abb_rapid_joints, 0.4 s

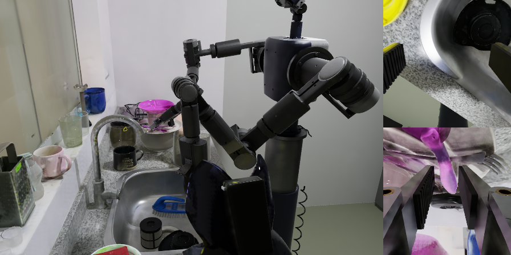R joints -9 87 -8 -84 36 108 -63, 586 -267 309, 61 -50 -62, 63 78 0, 23. L joints -129 -105 88 -103 22 146 -32, 444 415 315, -9 -1 -100, 66 -75 -5, 74. Camera 545 1217 839, -10 -93 -34, -99 10 0
T_ROB_R: MoveAbsJ [-9.2,86.9,-7.7,-83.7,36.5,107.7,-62.9], vmax, fine, tool0;
T_ROB_R: g_MoveTo 22.9;
T_ROB_L: MoveAbsJ [-129.3,-105.3,87.5,-103.1,21.7,145.8,-31.9], vmax, fine, tool0;
T_ROB_L: g_MoveTo 74.4;

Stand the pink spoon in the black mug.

T_ROB_R: MoveAbsJ [-9.3,86.9,-7.8,-83.5,36.4,107.5,-63.0], vmax, fine, tool0;
T_ROB_R: g_MoveTo 19.1;
